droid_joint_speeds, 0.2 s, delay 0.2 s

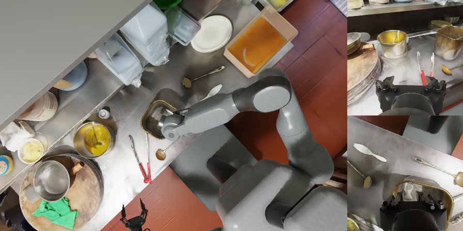R joints 55 85 -98 91 1 36 -58, 456 22 187, 12 -12 -99, -42 89 -16, 35. L joints 97 -68 -89 -115 -6 29 72, 291 454 170, 75 -31 -58, -38 -93 0, 89. Camera 410 66 1319, 5 -5 -100, -67 -74 0

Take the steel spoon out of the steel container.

[-0.24, -0.03, 0.21, -0.16, 0.07, -0.02, -0.35, 0.61, 0.00, 0.00, 0.00, 0.00, 0.00, 0.00, 0.00, 0.00]
